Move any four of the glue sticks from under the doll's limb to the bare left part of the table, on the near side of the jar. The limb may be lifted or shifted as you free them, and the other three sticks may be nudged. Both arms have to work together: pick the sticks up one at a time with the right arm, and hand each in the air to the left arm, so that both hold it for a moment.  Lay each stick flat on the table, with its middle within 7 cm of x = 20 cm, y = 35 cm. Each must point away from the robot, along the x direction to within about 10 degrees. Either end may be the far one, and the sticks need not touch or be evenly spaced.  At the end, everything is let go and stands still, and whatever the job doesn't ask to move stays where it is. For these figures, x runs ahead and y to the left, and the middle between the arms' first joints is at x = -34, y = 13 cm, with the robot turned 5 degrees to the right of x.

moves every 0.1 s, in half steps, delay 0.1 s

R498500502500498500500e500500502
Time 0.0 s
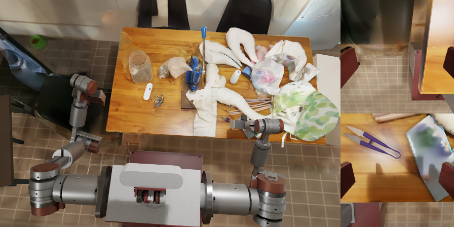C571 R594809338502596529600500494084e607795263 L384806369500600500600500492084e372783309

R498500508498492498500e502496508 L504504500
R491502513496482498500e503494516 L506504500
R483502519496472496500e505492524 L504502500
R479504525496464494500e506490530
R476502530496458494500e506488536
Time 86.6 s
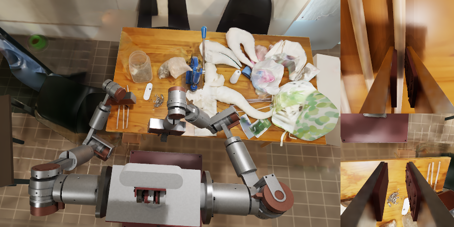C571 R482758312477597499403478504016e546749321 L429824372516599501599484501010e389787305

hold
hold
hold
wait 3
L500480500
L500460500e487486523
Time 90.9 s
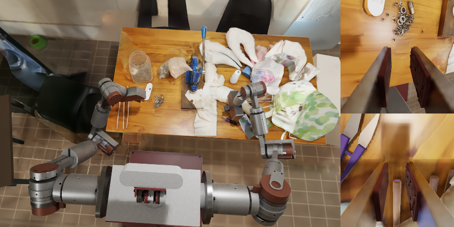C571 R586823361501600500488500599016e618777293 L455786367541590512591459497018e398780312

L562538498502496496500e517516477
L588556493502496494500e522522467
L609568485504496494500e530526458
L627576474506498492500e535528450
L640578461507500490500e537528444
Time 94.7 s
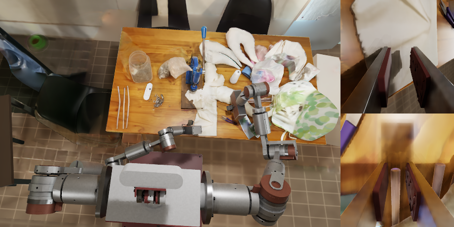C571 R591825362500600500489500599016e620777292 L538821335567570524574436481017e418793280

R504504500 L500502500
hold
hold
hold
hold
R500500500500500500483
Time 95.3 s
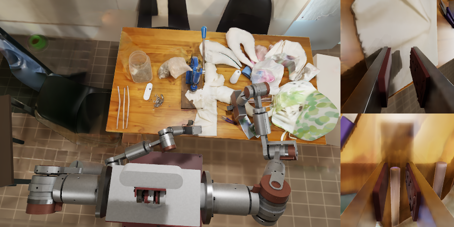C571 R591826362500600500489500599016e620777292 L538821335567570524574435481017e418793280

R500498500500500500483
R500500500500500500493
R500500500500500500493
R500500500500500500493
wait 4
R488496499
R476492497500500502493
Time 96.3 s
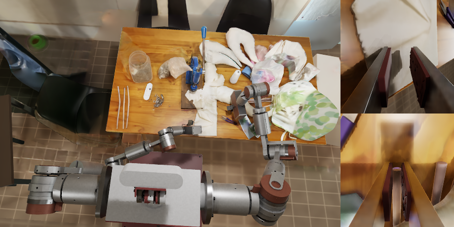C571 R591826362500600500489500599007e620777292 L538821335567570524574435481017e418793280

R474492496500502504493
R480494497
R480494497500502504493
R476492497
R474492498500502504493
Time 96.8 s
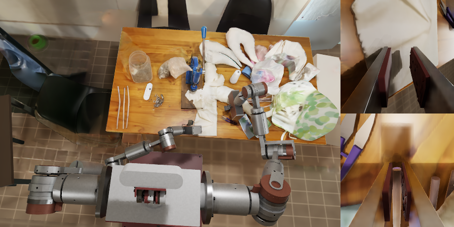C571 R586824362498600500491500600007e618778293 L538821335567570524574435481017e418793280

R480494497
R480494497500502502493
R474494498500502504493
R472492496
R478494497498502502493
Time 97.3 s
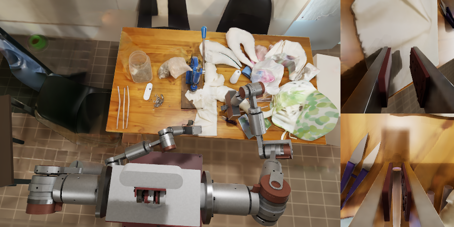C571 R580822361495600500492499600008e615779294 L538821335567570524574435481017e418793280

R478494497498502504493
R474492498
R472492498500502504493
R480494497
R478498497
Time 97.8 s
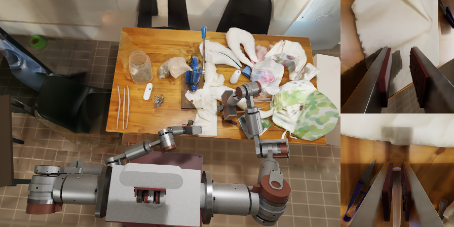C571 R573820360492600500494500600008e611779295 L538821335567570524574435481017e418793280

R474500498500502500493
R472500498
R472498500500502500493
R474498500
R474500498500502502493
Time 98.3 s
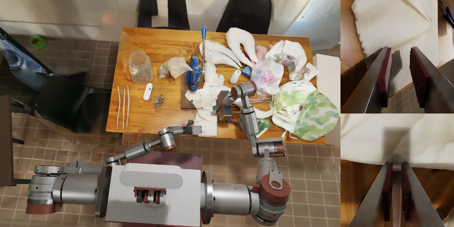C571 R567820360492600500496500600008e607780296 L538821335567570524574435481017e418793280

R472500498
R470498500
R470498500500502500493
R474498498
R474498498500502502493
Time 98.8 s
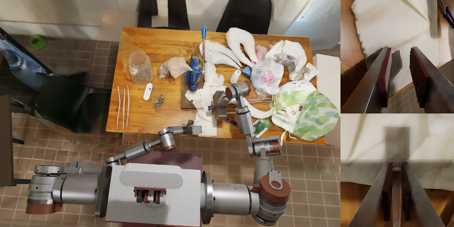C571 R559820359491600500497500600008e602781297 L538821335567570524574435481017e418793280

R472498500
R472498498
R472496498500502502493
R474496500
R474496500
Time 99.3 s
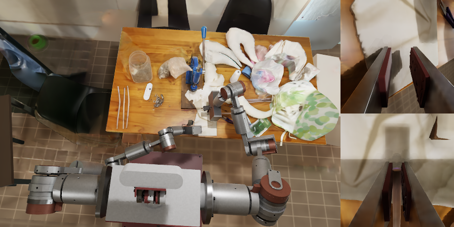C571 R551819358489599500499500600008e597781298 L538821335567570524574435481017e418793280

R474498498
R472498498500502502493
R472496500
R474498500
R462484498500502508493
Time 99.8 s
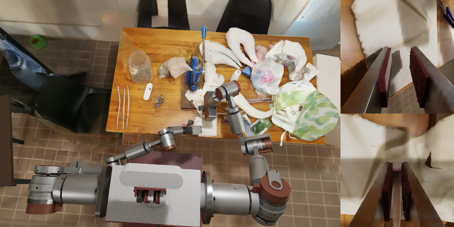C571 R545818358488599500499499600008e593781299 L538821335567570524574435481017e418793280

R448468497501504514493
R444464497499502514493
R442464500499502514493
R454468499500502504493
R466472498502500494493
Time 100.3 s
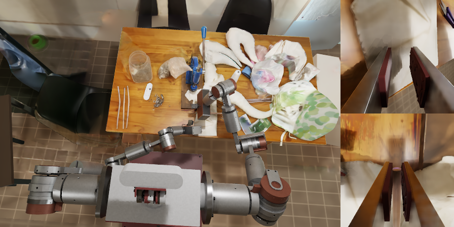C571 R531810358478598501502500600008e586781301 L538821335567570524574435481017e418793280

R480482501
R494496500
hold
hold
L496486498
L492472496
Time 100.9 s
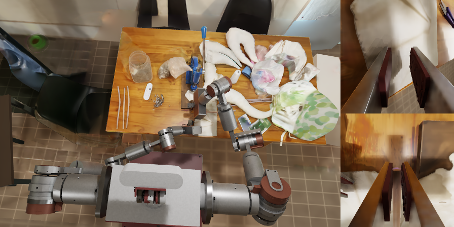C571 R527807358480598501501499600008e582779304 L538821335567570524574436481017e418793280

L459454490498498508500
L431438486495498514500
L423434487491498515500
L423432487491498515500
L423432491491498517500
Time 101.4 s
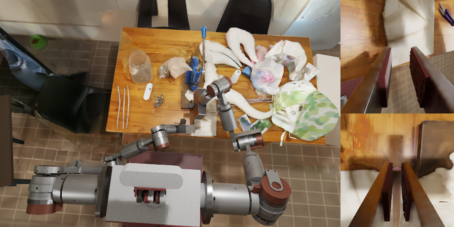C571 R527807358480598501501499600008e582779304 L523808332559578522581443485017e418792283

L424432495491498517500
L426430504491498517500e506466570
L425432515491498519500e503456586
L428432532489500525509
L432430542488500527509
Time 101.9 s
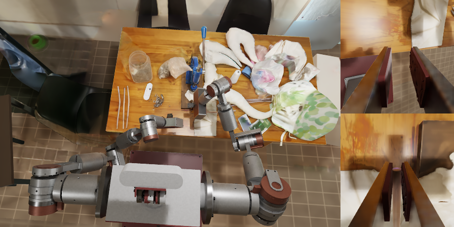C571 R527807358480598501501499600008e582779304 L501790332543589514590458492020e420782299

L441426554488498527510e497402622
L447426559488500527507e491392619
L452426565487500525509
L454428567487500525507
L476456538495500512500e493434549
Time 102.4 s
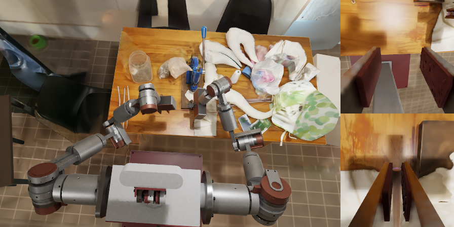C571 R527807358480598501501499600008e582779304 L486771347519598501598481497038e421759324

L494488508e491480517
hold
hold
hold
R491482477502484498493
R481466449506468496493
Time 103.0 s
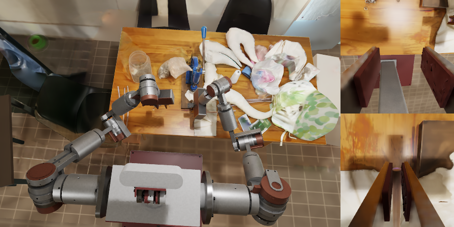C571 R527806356481598501497499600008e581778304 L484768350516599500599484497039e421752330

R477462443508466496493
R476460441506464496493
R476460441506464496493
R477460443508464498493
R475462443508464498493
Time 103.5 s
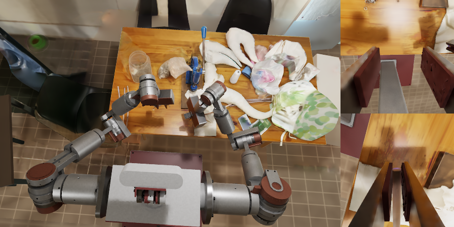C571 R521795340484599502464493593008e578777306 L484768350516599500599484497039e421752330

R474462441508464496493
R473462446506464496493e481478523
R471462452506464496493e480472527
R474478466506470496493
R479496477506480498493
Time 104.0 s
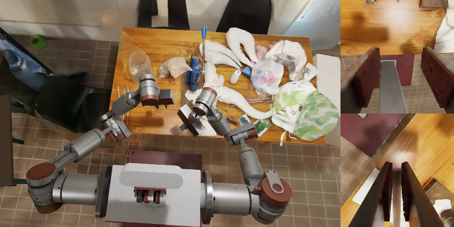C571 R514786327488599504436489576008e573773310 L484768350516599500599484497039e421752330

R481500479504482498493
R481500479504482498493
R479498483502482500493e501488512
R477500483502480502493e503486514
R477500483502478502493
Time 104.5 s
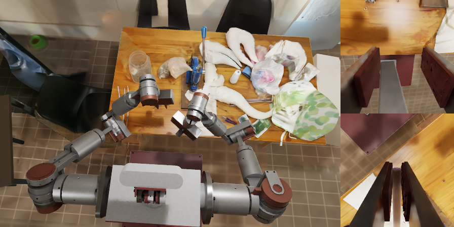C571 R509786322488599504425488565008e570771312 L484768350516599500599484497039e421752330

R481500487502482502493
R469486486502476504493
R457472483502466506493
R461480486502472504493
R469494492502480502493
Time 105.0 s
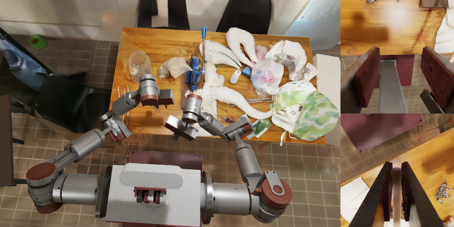C571 R501783318484599503412485545008e567768314 L484768350516599500599484497039e421752330

R472500494502480504493
R474500494502482504493
R461484492502476504493
R447468493502466504493
R442464494502464506493
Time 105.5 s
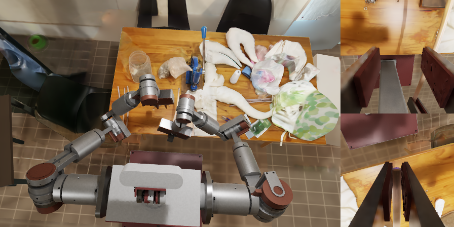C571 R491781316481598501405481524008e562764316 L484768350516599500599484497039e421752330

R443464491502464506493
R468480494502480504493
R492494498e488502495
Re492506492
hold
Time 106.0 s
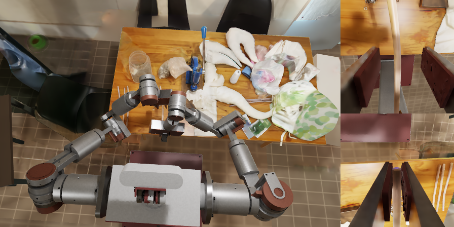C571 R482775315478597498403478505008e555759318 L484768350516599500599484497039e421752330

hold
hold
R500484500
R498470500
R498464500
R500464500
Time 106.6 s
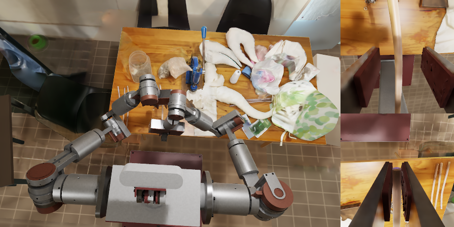C571 R482771315478597499403478505008e554757319 L484768350516599500599484497039e421752330

R500480500
R500494500
hold
hold
L500500500498496502461
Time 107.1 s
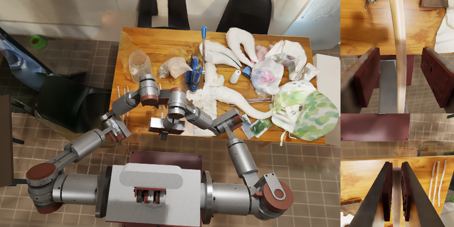C571 R482768315478597499403478504008e552754320 L484768350516599500599484497039e421752330

L500500500498494502461
L500500500500496500480e483490515
L500500500500498500491e483488515
L498500502500500500491
L500500502500500500491
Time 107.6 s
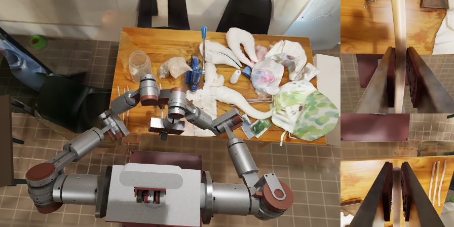C571 R482768315477597499403478505008e552754320 L484768350516599500599484501009e419750331

hold
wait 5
R500500500500500500527
R500500500500500500527
R498500500500500500514
hold
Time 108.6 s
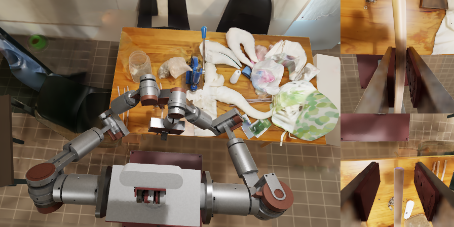C571 R482768315478597499403478505033e552754320 L484767350516599500599484500009e419750331

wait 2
R500496496
R502490492
R501478488
R499468486
R499464488500500500506
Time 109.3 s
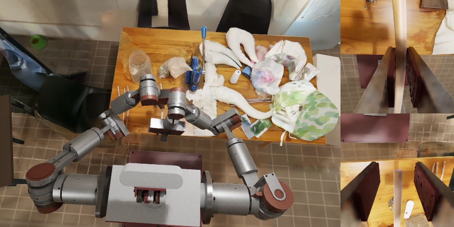C571 R482764313478597498403478505033e550753320 L484767350516599500599484500009e419750331

R499464490500500500506
R498480494
R498496498
hold
hold
